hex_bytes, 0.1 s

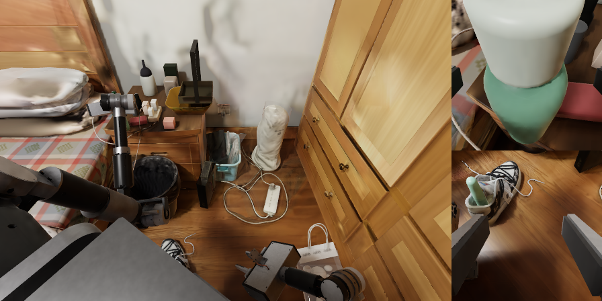R 61 710 261, -55 70 46, 64 1 76, 44. L -470 500 805, -35 55 76, 91 1 42, 81. Base. Head 34 43. Camera 1086, 0 68 73, 100 0 0

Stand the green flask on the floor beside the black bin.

80080080080080080077580080381C800800800000800800800800800
